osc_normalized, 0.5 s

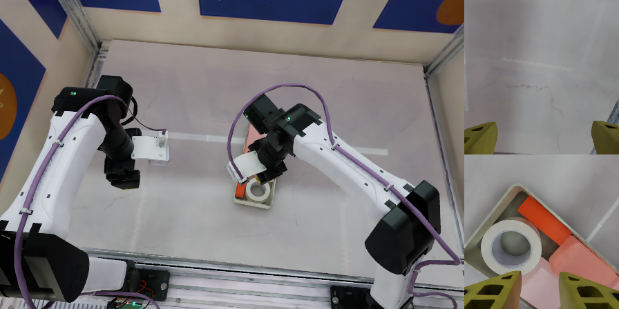R 289 6 99, -10 23 -97, 83 56 5, 26. L 258 302 157, -5 -2 -100, -98 -19 6, 71. Camera 40 59 802, 38 2 -92, 8 -100 1

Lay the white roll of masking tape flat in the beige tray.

[0.105, -0.396, 0.027, 0.294, 0.081, -0.354, 0.46, 0.000, 0.000, 0.000, 0.000, 0.000, 0.000, -0.54]
